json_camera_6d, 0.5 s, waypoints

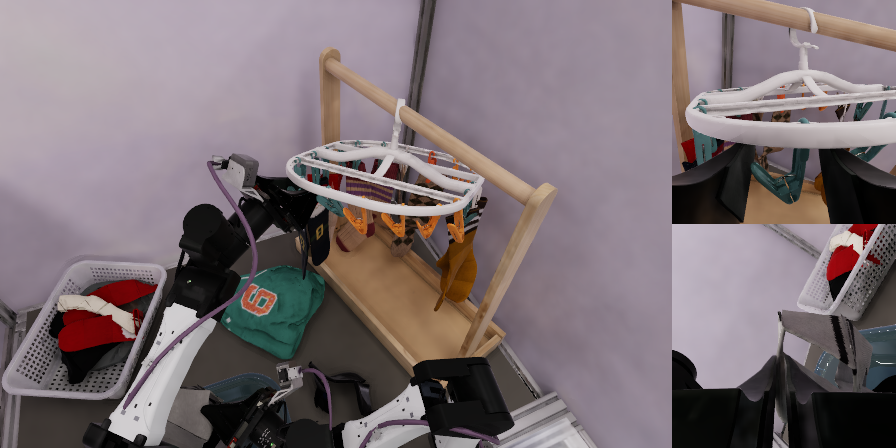R -214 318 745, -79 -52 33, 23 24 94, 4. L -52 -66 750, 65 -72 24, 67 39 -63, 50. Camera 1013, -1 -67 -74
{"right": {"position": [-0.214, 0.318, 0.745], "rotation": [0.571, -0.818, 0.070, 0.234, 0.243, 0.941], "gripper": 0.004}, "left": {"position": [-0.052, -0.066, 0.750], "rotation": [-0.362, -0.574, -0.734, 0.668, 0.389, -0.634], "gripper": 0.050}}

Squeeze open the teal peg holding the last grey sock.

{"right": {"position": [-0.223, 0.323, 0.734], "rotation": [0.572, -0.819, 0.056, 0.234, 0.228, 0.945], "gripper": 0.000}, "left": {"position": [-0.053, -0.066, 0.749], "rotation": [-0.361, -0.575, -0.735, 0.669, 0.389, -0.633], "gripper": 0.050}}
